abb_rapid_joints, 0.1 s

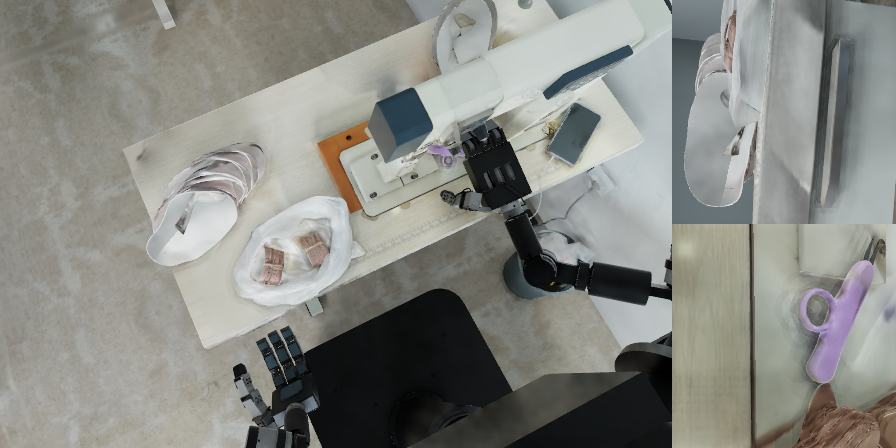R joints 96 -58 -128 -77 85 -59 -58, 461 -282 68, 27 8 -96, -76 64 -16, 114, tips -112 -40 144, -161 -173 131, -136 -195 131, -109 -214 123. L joints -50 -74 -82 122 11 -64 -40, 287 314 -34, 92 15 35, 36 -67 -65, 114, tips -111 42 144, -162 175 129, -136 196 129, -109 215 122. Camera 164 165 1211, 26 -12 -96, -43 -90 0
T_ROB_R: MoveAbsJ [95.8,-58.2,-128.4,-77.4,85.2,-58.5,-58.2], vmax, fine, tool0;
T_ROB_R: g_MoveTo 114.0;
T_ROB_R: Set_thumb [-111.7,-40.4,144.3];
T_ROB_R: Set_index [-161.3,-173.4,130.6];
T_ROB_R: Set_middle [-135.7,-195.1,130.9];
T_ROB_R: Set_ring [-109.0,-213.8,122.9];
T_ROB_L: MoveAbsJ [-50.4,-74.5,-81.6,121.8,11.0,-63.5,-39.5], vmax, fine, tool0;
T_ROB_L: g_MoveTo 114.0;
T_ROB_L: Set_thumb [-111.3,41.6,144.0];
T_ROB_L: Set_index [-161.9,175.5,129.2];
T_ROB_L: Set_middle [-135.7,196.4,129.4];
T_ROB_L: Set_ring [-108.9,215.1,121.7];

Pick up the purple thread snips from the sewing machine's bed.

T_ROB_R: MoveAbsJ [96.2,-57.6,-127.8,-77.7,86.2,-57.2,-58.8], vmax, fine, tool0;
T_ROB_R: Set_index [-160.8,-172.8,130.9];
T_ROB_R: Set_middle [-135.8,-195.3,130.9];
T_ROB_L: MoveAbsJ [-49.8,-75.3,-81.0,120.6,14.1,-61.9,-40.3], vmax, fine, tool0;
T_ROB_L: Set_thumb [-111.6,41.3,144.1];
T_ROB_L: Set_index [-162.1,175.6,129.1];
T_ROB_L: Set_middle [-135.4,196.0,129.6];
T_ROB_L: Set_ring [-108.6,214.7,121.9];
